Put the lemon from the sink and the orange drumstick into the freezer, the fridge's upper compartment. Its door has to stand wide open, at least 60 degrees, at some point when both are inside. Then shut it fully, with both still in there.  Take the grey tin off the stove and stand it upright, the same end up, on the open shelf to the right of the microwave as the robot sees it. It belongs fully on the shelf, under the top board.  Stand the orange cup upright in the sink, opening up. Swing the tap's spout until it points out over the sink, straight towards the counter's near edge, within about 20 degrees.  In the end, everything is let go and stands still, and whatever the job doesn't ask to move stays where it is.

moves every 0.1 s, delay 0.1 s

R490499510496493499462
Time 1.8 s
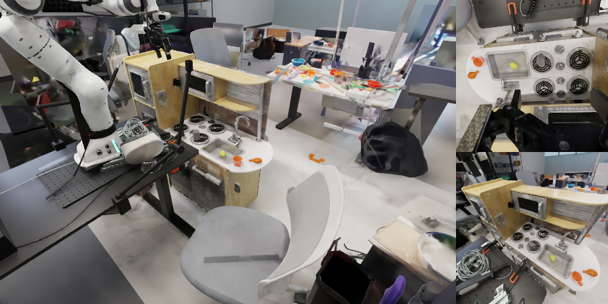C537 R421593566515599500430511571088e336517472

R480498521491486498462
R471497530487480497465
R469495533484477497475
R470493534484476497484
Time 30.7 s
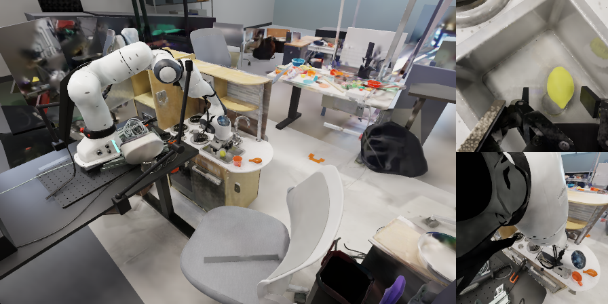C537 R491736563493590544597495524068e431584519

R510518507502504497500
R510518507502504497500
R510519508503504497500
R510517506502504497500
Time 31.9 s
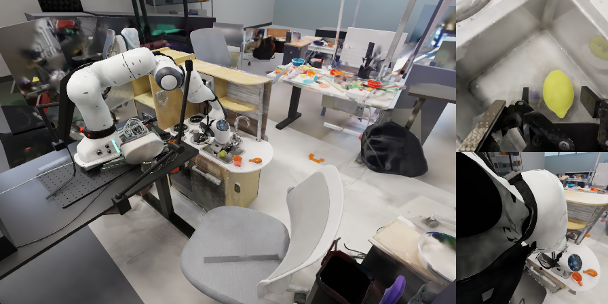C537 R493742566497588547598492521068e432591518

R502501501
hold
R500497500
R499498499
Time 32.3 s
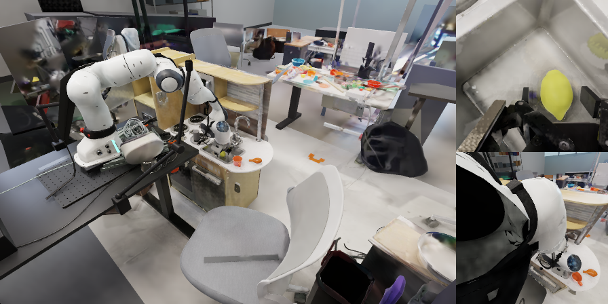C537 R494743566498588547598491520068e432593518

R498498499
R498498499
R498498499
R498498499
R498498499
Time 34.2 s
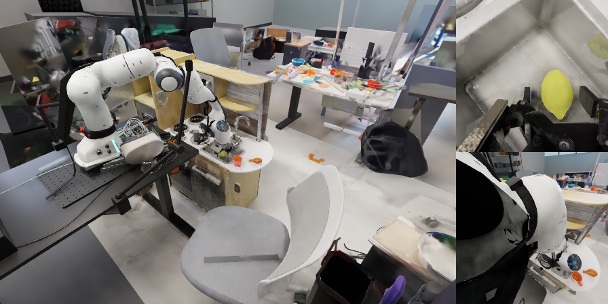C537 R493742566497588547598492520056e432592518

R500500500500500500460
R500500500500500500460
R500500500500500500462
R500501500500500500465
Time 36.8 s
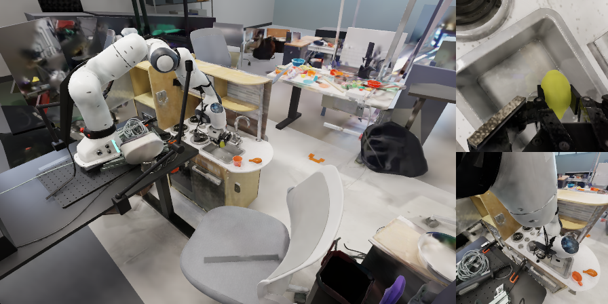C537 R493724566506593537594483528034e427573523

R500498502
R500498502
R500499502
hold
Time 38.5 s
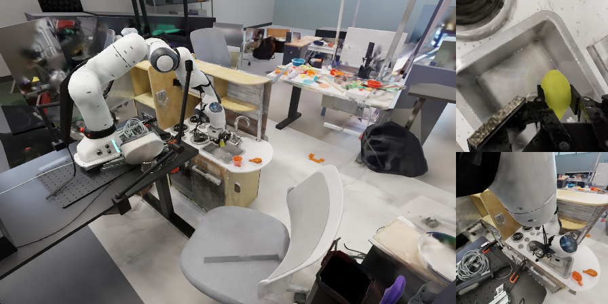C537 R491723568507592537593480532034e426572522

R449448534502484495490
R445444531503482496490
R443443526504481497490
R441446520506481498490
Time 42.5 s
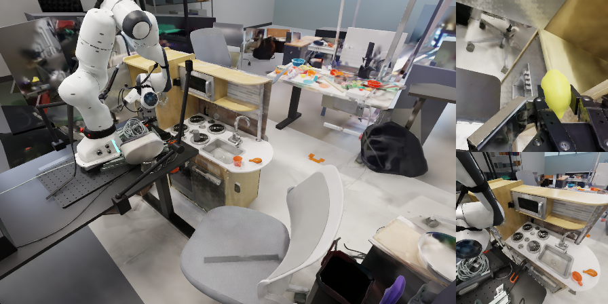C537 R369667601461542582562447558034e406533506

R472492527505503507490
R474494531505503508490
R477495538505505510490
R480496540505506510490
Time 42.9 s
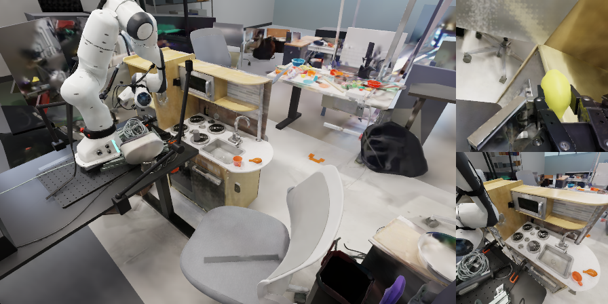C537 R360665607460538584566449555034e407535511

R480500546504507512490
R482504551504509514490
R488506547503509513490
R492511550503511515490
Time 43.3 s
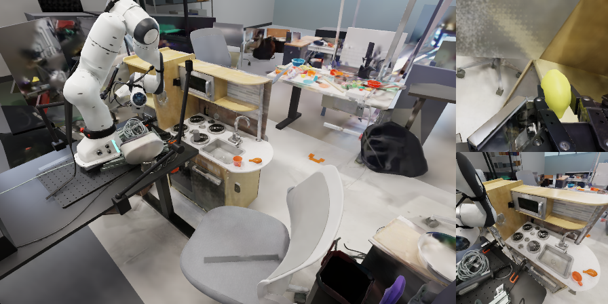C537 R353663616462533586573453550034e409540517

R496514553502513517490
R499515548502513516490
R502518550501514517490
R505520552501516519490
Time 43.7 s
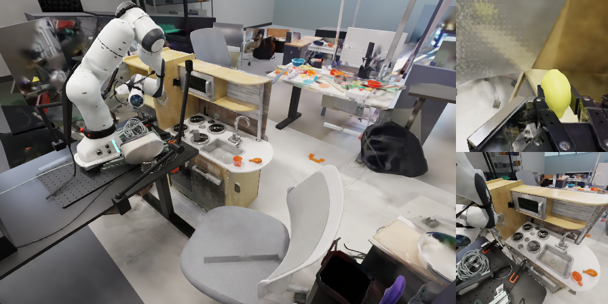C537 R350665629468527591584464540034e414550525

R507518543501513515490
R508520542501513516490
R511520543500514516490
R513519545501516517490
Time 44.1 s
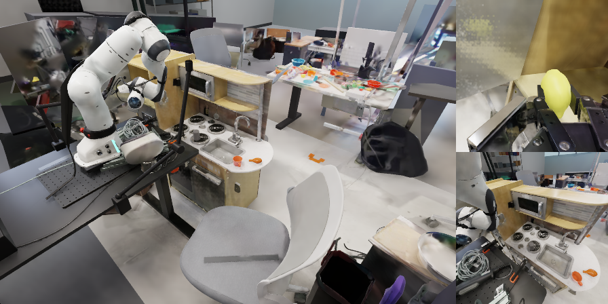C537 R351668639477523594592474529034e416559530

R512519546501516517490
R510518544502515516490
R509517539502514514490e504544519
R507515531502511512490e505539514
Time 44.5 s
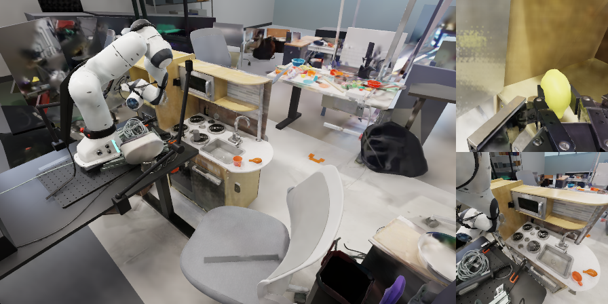C537 R354670650487520597597484516034e418567534

R507514526502510510490
R507513524502509509490
R506511522502509508490
R504509520502507507490e504531506
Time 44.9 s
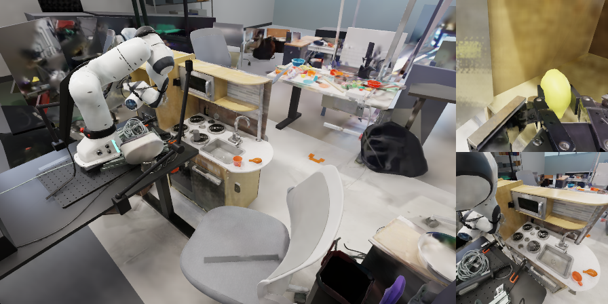C537 R355673654494519598599491508034e419574537

R503509518502507506490e505532504
R505509518502507505490
R507510517502508505490
R507511516502507505490
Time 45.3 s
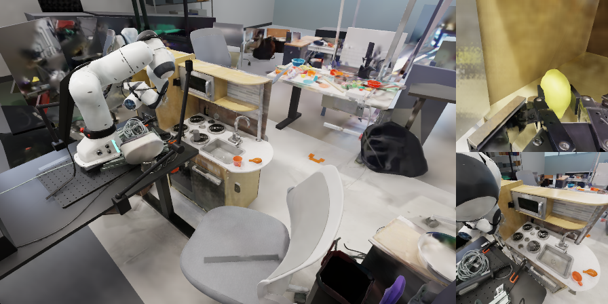C537 R355673657497518598600494504034e419578537

R506510513502506504490e506530500
R505509510502504504490e505526499
R504507508501504503490
R505507506501503503490
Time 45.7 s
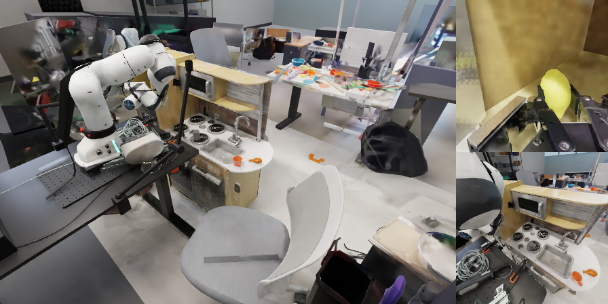C537 R356674659500517598600496501034e420583538

R504506506501503502490
R504506506501502502490
R503505505501502502490
R502504503
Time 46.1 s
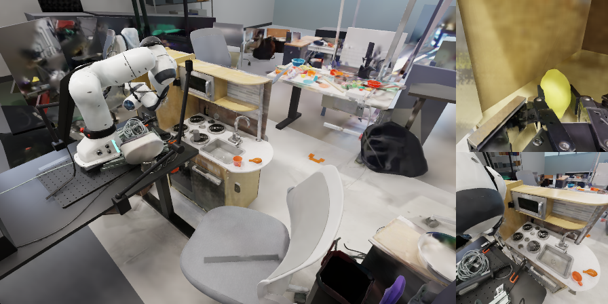C537 R357675660501517599600497499034e421585537

R500502502
hold
hold
R499498500
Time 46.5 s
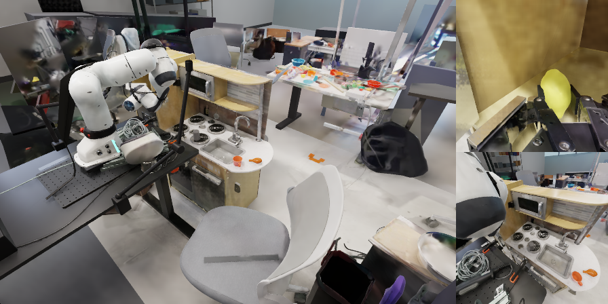C537 R357676661503517598600498498034e421587537

R499498500
R499498500
R499498500
R499498500
hold
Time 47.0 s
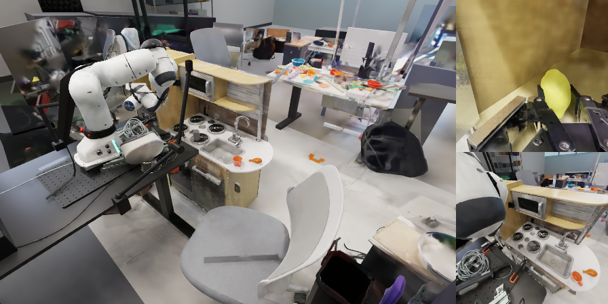C537 R357676661502517599600498498034e421587537

hold
R500499499500500500520
R500499499500500500520
R500499499500500500520
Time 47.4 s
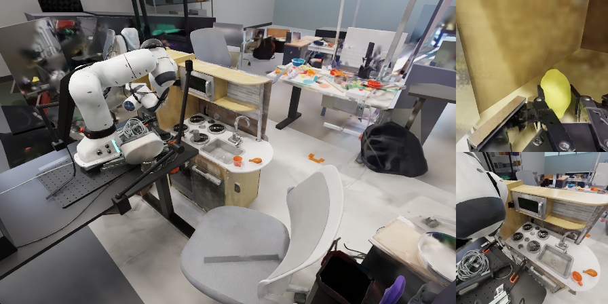C537 R357676661502516599600498498038e421587537

R500499499500500500513
hold
hold
hold
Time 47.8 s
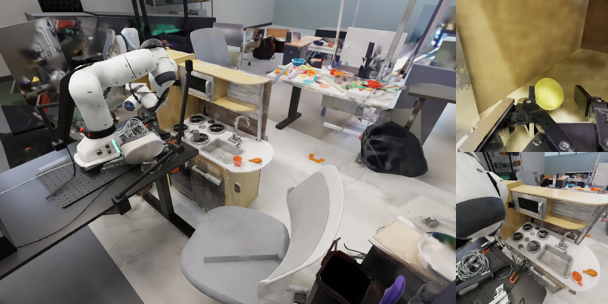C537 R357676661502516599600498498054e421587537

hold
hold
hold
hold
hold
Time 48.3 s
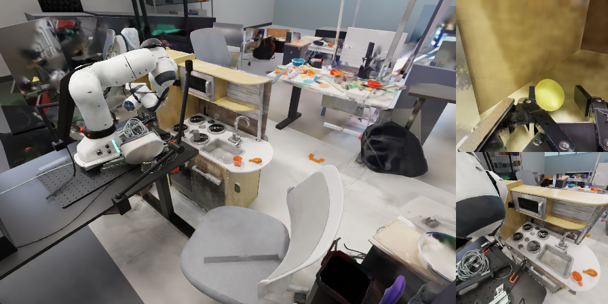C537 R357675661502516599600497498054e421586537

R500498489500495496500
R499495478500490492500
R497489466501486486500
R497484457500484482500
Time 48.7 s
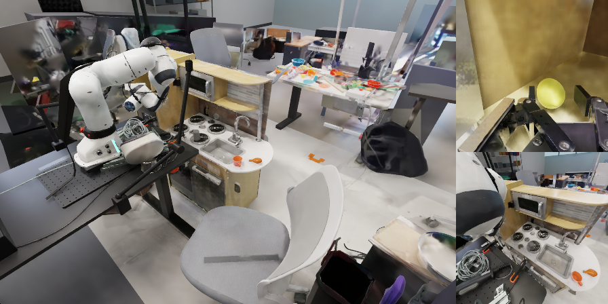C537 R356675659498515599600493503054e421584536

R497480452501485480500
R495478449501485478500e505455471
R495482457501488481500
R495483457502488480500
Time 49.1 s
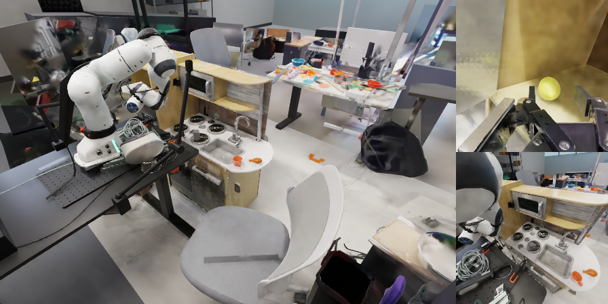C537 R355669647488514598596477515054e422573531

R495482457503488479500
R496484462503489482500
R500483459503489482500
R503482457504488481500
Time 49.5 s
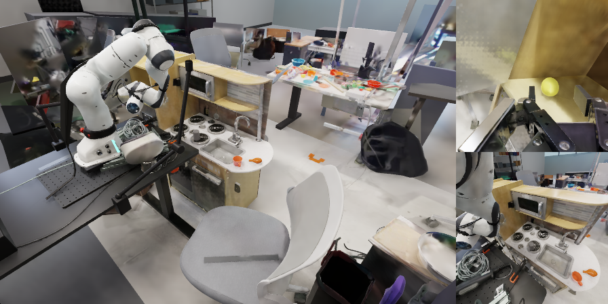C537 R354665636480513597589461524054e422563525

R503484461504489482500
R508485458503488481500
R511486456502488480500e480453471
R511487461501488482500e479456474
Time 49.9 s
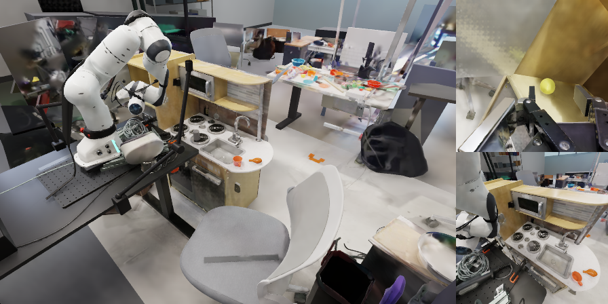C537 R355661624472513595580448530054e420553518

R517492461500488482500
R520496461500487483500
R521498464499488485500
R529504469498488487500e480472481
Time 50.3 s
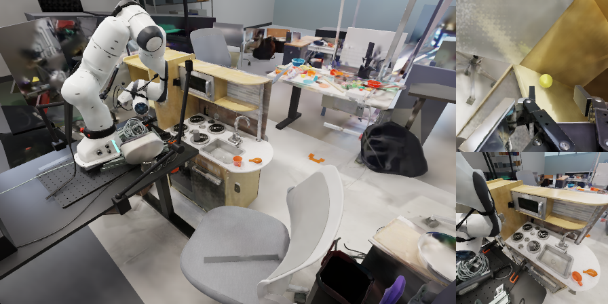C537 R360659613464517592566435538054e415543511

R535509473496488488500
R539512476495488488500
R531509485496491490500
R534511492496492491500
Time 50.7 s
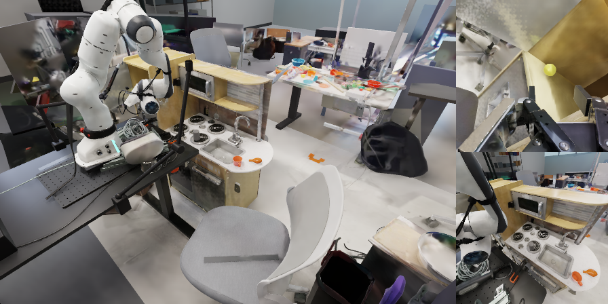C537 R371662603456525586553430547054e410536506

R537514496494491492500
R543518499493491492500
R538516502495493494500
R537519505494494494500
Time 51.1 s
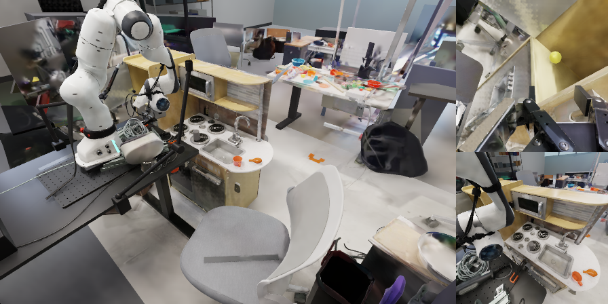C537 R382665601452533581545430555054e408534505

R536524505493493495500
R539529507491492495500
R533526508493494496500
R533530510493495497522
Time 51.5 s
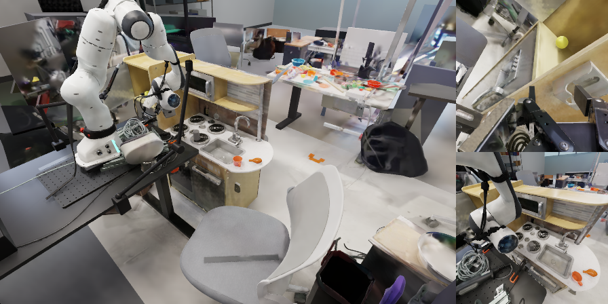C537 R393669601449542575538433563054e409535507

R534536509492495497522
R538541508490494498519
R532537508492495498510
R533538507491496499500
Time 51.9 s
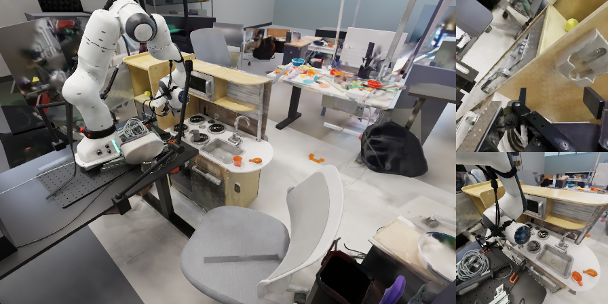C537 R401674601446549569533437571075e410538509

R535540505490496500500
R539543503488496500500
R533538504491497500500
R533538502491497501500
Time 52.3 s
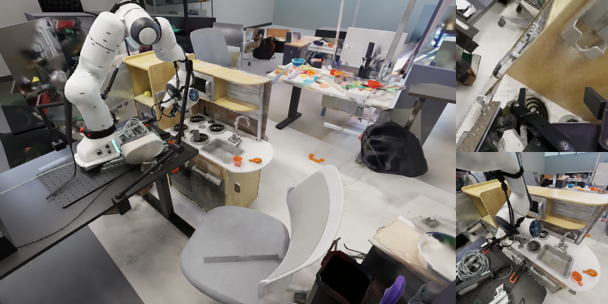C537 R411681601444557561530446578076e413542513

R535539498490497503500
R539540494489497504500
R532535496492498505500
R533533493492498506500
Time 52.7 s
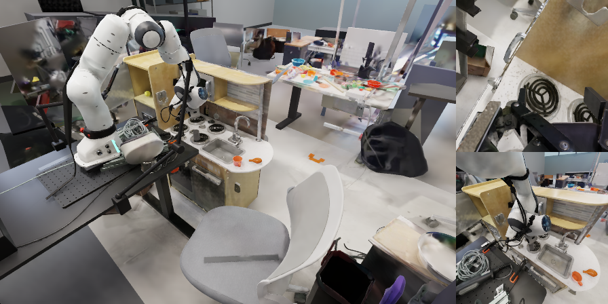C537 R421687600443563553530456585076e415546517

R534533489491498507500
R539534485490498508500
R532531488492498507500
R532532486492499508500
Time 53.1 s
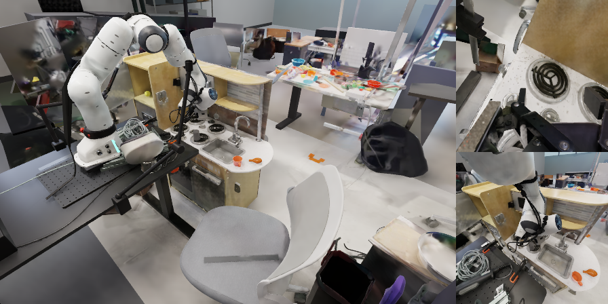C537 R433691595439565545532468589076e419552519

R533532483492499509500
R537532479491499510500
R530531482493499509500
R532531481493500509500
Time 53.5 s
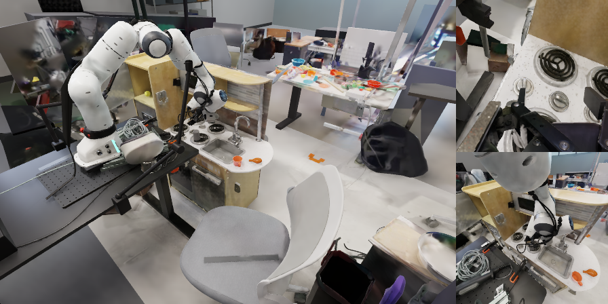C537 R442693591436565541535478591076e421558520

R532532480493500509500
R533532479493501510500
R529531481495500509500
R524531482496500508500
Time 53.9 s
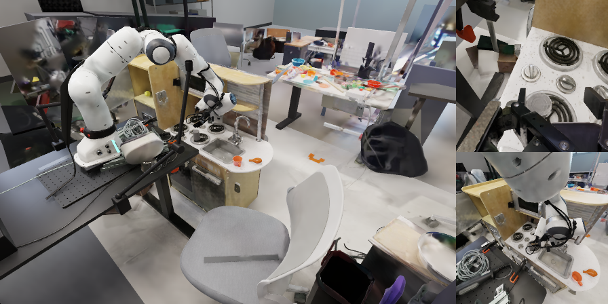C537 R453695585431563537539490591076e425566520

R520530483497500507500
R516529484498500506500
R514528486498500505500
R511526487499499505500
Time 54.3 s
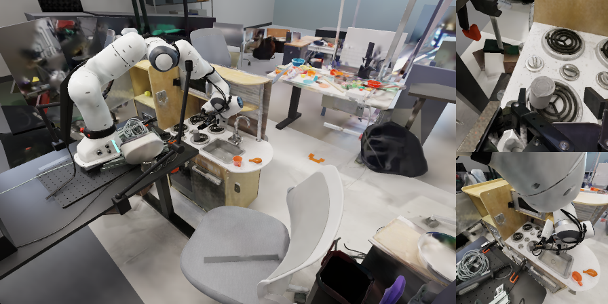C537 R458697582429561535541495591076e428572520

R508525488500499505500
R507525488500499504500
R506525488500499504500
R506525488500499504500
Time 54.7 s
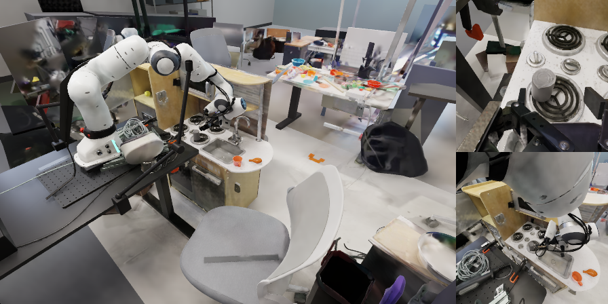C537 R461698580428560535542498591076e429576519

R505525489500499504500
R502524490501499503500
R500524492501499503500
R498523492502498502500
